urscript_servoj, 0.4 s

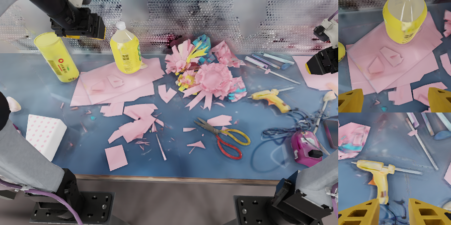R joints -31 99 86 -56 -25 -52, 374 -413 186, 51 20 -84, 43 -90 4, 24. L joints -1 95 99 -62 3 3, 409 254 267, 53 -6 -85, -9 -100 2, 61. Camera -83 -3 566, 59 4 -81, 3 -100 -2
servoj([-0.5433, 1.7262, 1.5069, -0.9769, -0.4433, -0.9120]) # right
rq_move(188) # right
servoj([-0.0163, 1.6523, 1.7335, -1.0868, 0.0566, 0.0576]) # left
rq_move(86) # left

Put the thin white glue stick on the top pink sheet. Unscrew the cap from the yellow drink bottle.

servoj([-0.6047, 2.0191, 1.7092, -0.9438, -0.6005, -1.2381]) # right
rq_move(190) # right
servoj([-0.0758, 1.8045, 1.8489, -0.9471, 0.0219, 0.0080]) # left
rq_move(90) # left
